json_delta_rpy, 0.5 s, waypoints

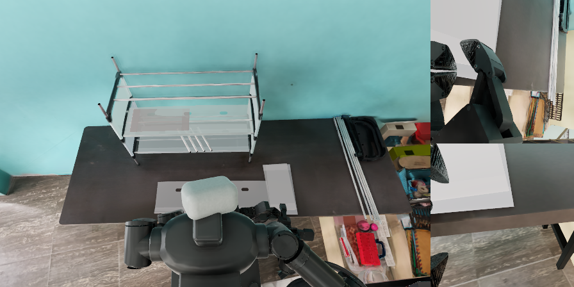R 220 -362 -27, 66 -10 -74, -74 11 -67, 89. L 205 -349 12, 13 -85 -51, -99 -15 0, 0. Camera -129 -34 1360, 50 0 -87, -3 -100 -2

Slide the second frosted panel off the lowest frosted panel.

{"right": {"position": {"x": 1.4, "y": 0.0, "z": -6.1}, "rotation": {"roll": 0.1, "pitch": -0.1, "yaw": 0.1}, "grip": 0.97}, "left": {"position": {"x": 0.0, "y": 1.7, "z": -4.4}, "rotation": {"roll": 0.6, "pitch": -0.1, "yaw": 0.0}}}
